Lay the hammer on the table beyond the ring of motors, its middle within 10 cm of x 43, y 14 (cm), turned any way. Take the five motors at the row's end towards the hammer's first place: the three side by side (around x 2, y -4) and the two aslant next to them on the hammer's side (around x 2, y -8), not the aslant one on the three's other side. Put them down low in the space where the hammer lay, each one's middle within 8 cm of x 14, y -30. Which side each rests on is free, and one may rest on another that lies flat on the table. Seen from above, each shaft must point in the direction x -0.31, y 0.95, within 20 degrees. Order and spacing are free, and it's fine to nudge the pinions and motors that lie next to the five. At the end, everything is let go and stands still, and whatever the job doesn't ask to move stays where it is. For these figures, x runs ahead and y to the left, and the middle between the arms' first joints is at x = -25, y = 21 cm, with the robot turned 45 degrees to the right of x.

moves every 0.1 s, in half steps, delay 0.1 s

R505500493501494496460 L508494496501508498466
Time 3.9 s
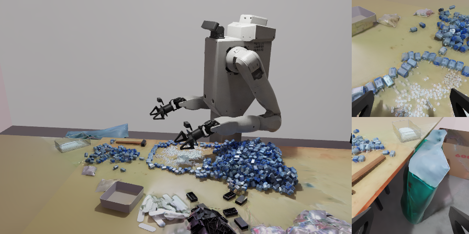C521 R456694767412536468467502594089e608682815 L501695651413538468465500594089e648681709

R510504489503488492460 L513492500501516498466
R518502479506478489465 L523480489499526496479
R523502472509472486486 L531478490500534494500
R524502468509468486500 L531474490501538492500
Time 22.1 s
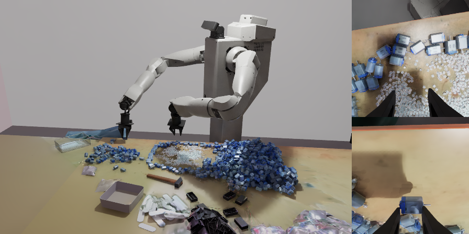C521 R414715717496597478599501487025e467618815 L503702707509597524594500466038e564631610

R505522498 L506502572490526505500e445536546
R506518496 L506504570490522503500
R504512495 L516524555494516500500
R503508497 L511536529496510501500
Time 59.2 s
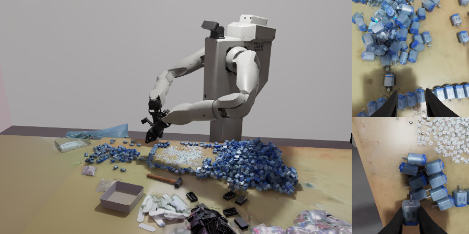C521 R469710714516599495471500404018e480642823 L456698669442579518532501595032e575625603

R430504500500490500490
R428506506500492500490
R429510508500492500490
R431510509500492500490
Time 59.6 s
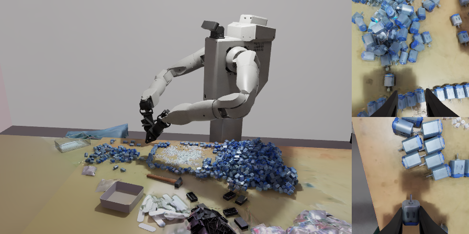C521 R457711716517599496476500403018e478640820 L456698669442579518532501595032e575625603

R433514508500492500490
R443516505498492499490
R454516503500494500490
R467512503
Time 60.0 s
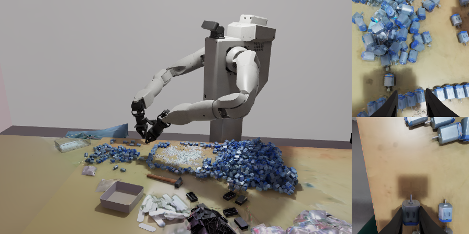C521 R444714719517598497481501402018e477639818 L456698669442579518532501595032e575625603

R482516498499494502490
R493520495497490501490
R499524496500490500490
R501524496501492498490
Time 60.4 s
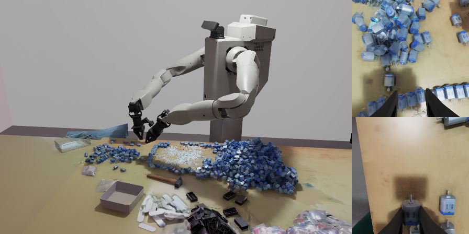C521 R442716719517599497486500401018e477639816 L456698669442579518532501595032e575625603

R501518496
R504516495
R503518497
R503518497
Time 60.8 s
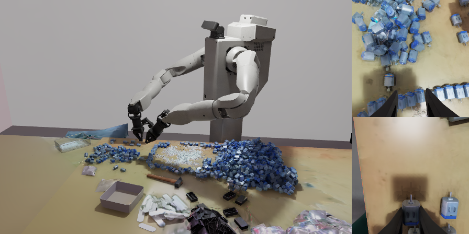C521 R441718718517599498487500401018e477639815 L456698669442579518532501595032e575625603

R505516498
R507514498
R506510496
R506508496
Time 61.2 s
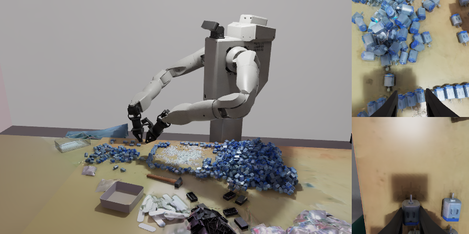C521 R441720718517599498487500401018e477640815 L456698669442579518532501595032e575625603

R506506496
R505506498
R505506498
R505506498
R504506499
hold
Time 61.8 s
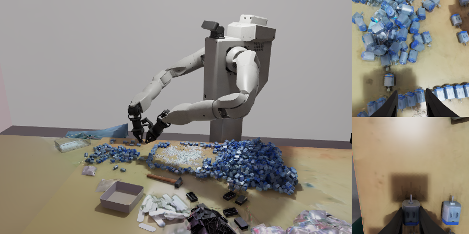C521 R441720718517598498488500401018e477640814 L456698669442579518532501595032e575625603

hold
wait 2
R498498499499500502515
R498498499500500500515
R500498500500500500514
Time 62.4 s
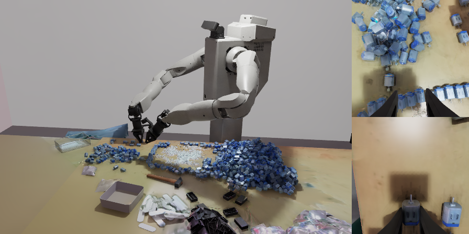C521 R441721718517599498488500401030e477640814 L456698669442579518532501595032e575625603

hold
hold
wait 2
R500478500
R500458500
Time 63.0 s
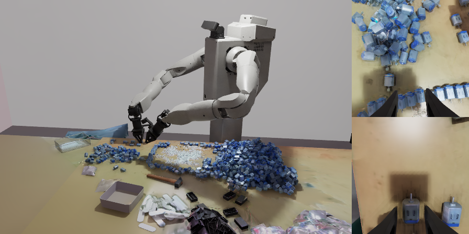C521 R442720718517599498488500401032e477640815 L456698669442579518532501595032e575625603

R481432500
R449412505
R418408509
R409418512
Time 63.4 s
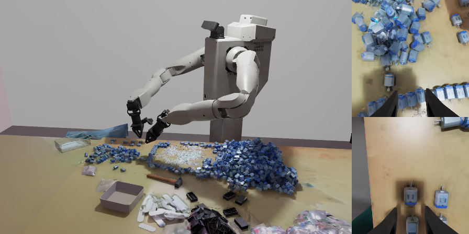C521 R437707718518598498489500401032e475635815 L456698669442579518532501595032e575625603

R425442513
R446458508
R474478501
R492492497e493486495
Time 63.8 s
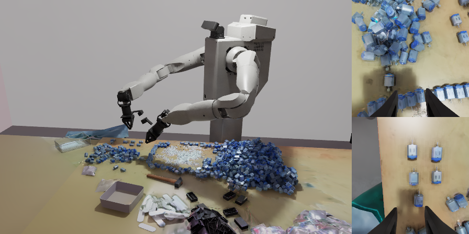C521 R424697721516599497488499401032e471630814 L456698669442579518532501595032e575625603

R501500496e494490498
hold
R497496497
R496494494
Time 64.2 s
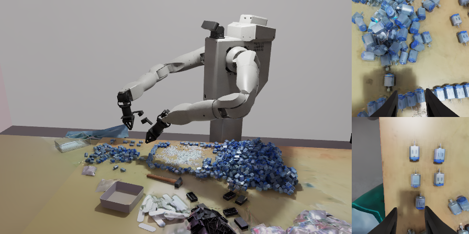C521 R425698721517598498488500401032e471629814 L456698669442579518532501595032e575625603

R499498497
hold
hold
hold
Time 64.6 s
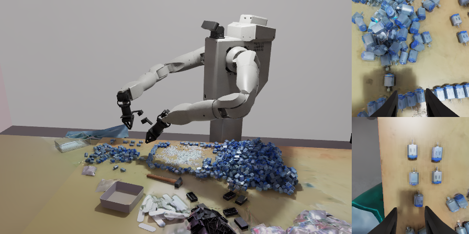C521 R425698721517599498488500401032e471629814 L456698669442579518532501595032e575625603

hold
hold
hold
hold
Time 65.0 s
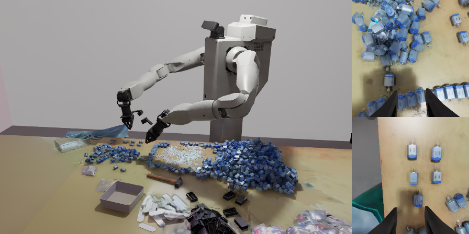C521 R425698721517599498488500401032e471629814 L456698669442579518532501595032e575625603

hold
hold
hold
hold
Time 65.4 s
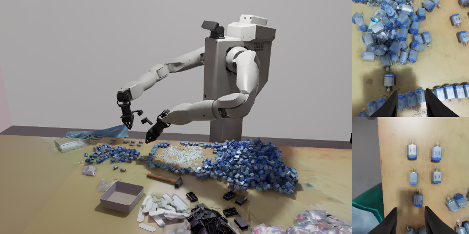C521 R425698721517599498488500401032e471629814 L456698669442579518532501595032e575625603

hold
hold
hold
hold
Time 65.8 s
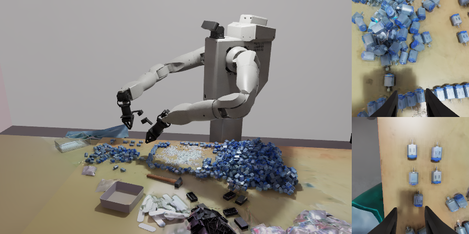C521 R425698721517599498488500401032e471629814 L456698669442579518532501595032e575625603

done
